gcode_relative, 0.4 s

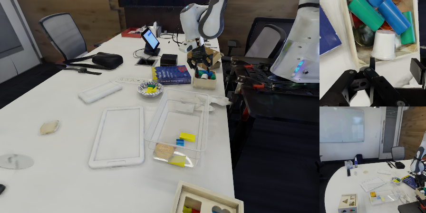R 357 -115 109, -35 -17 -92, -93 18 32, 57. Camera 415 783 510, 17 -78 -60, -98 -21 0

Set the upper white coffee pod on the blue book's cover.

G91 G1 X1.0 Y-0.3 Z-0.4 A-0.3 B0.2 C0.1 S57.4
